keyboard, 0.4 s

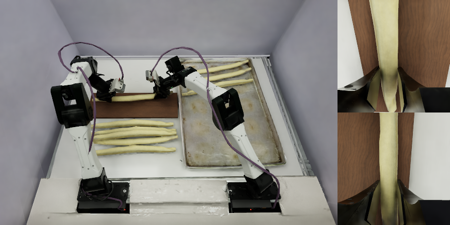R -67 806 566, -82 57 -4, -11 -8 99, 27. L -290 818 554, 48 88 3, -2 5 -100, 28. Camera 859, 1 87 50, 100 -1 0

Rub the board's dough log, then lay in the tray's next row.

R> d1 f8 s1 x15 L> f4 s2 x15
